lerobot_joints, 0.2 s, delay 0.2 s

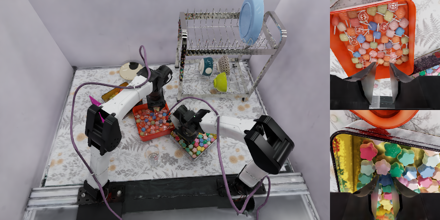R joints 43 97 57 -35 -2 -6, 221 -95 18, 16 18 -97, 76 -65 0, 20. L joints -37 122 115 -71 -10 -42, 354 53 117, 26 3 -97, 11 -99 0, 25. Camera -88 26 831, 52 -2 -86, -5 -100 -1
{"right_j1.pos": 42.7, "right_j2.pos": 97.2, "right_j3.pos": 56.8, "right_j4.pos": -35.4, "right_j5.pos": -2.0, "right_j6.pos": -5.5, "right_grip.pos": 22, "left_j1.pos": -37.0, "left_j2.pos": 122.1, "left_j3.pos": 114.6, "left_j4.pos": -71.1, "left_j5.pos": -9.8, "left_j6.pos": -41.5, "left_grip.pos": 27}

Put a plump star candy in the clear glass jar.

{"right_j1.pos": 42.9, "right_j2.pos": 94.0, "right_j3.pos": 62.1, "right_j4.pos": -44.1, "right_j5.pos": -2.0, "right_j6.pos": -5.4, "right_grip.pos": 11, "left_j1.pos": -36.4, "left_j2.pos": 126.1, "left_j3.pos": 107.3, "left_j4.pos": -61.7, "left_j5.pos": -9.6, "left_j6.pos": -43.7, "left_grip.pos": 26}
